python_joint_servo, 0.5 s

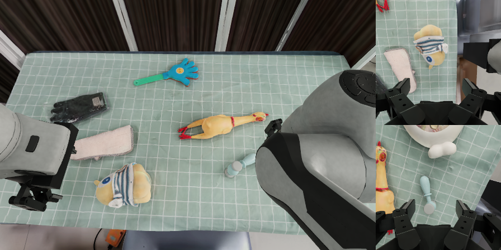R joints 5 -13 -2 -150 0 137 29, 421 -229 197, 0 1 -100, -95 -32 -1, 66. L joints -1 -40 0 -153 0 112 46, 329 245 318, -2 0 -100, -100 4 2, 85. Camera 250 -10 761, 41 2 -91, 5 -100 0
right.servo_j([0.087, -0.225, -0.042, -2.617, -0.002, 2.399, 0.513])
right.gripper.move(0.066)
left.servo_j([-0.015, -0.699, -0.001, -2.662, 0.002, 1.946, 0.805])
left.gripper.move(0.085)

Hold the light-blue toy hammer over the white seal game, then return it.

right.servo_j([0.104, -0.028, -0.047, -2.557, 0.006, 2.532, 0.402])
